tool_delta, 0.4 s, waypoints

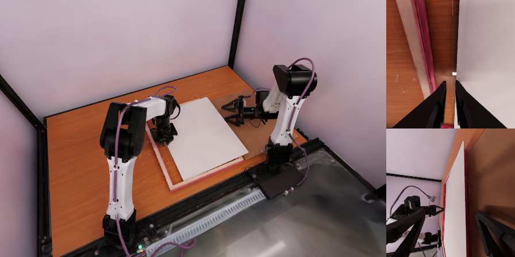R 155 722 714, -95 24 20, 26 96 11, 87. L -128 754 558, -5 100 2, 91 4 41, 15. Camera 782, 0 76 65, 100 0 0

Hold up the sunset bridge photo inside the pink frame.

R500500500500500500501 L503520494492501499499
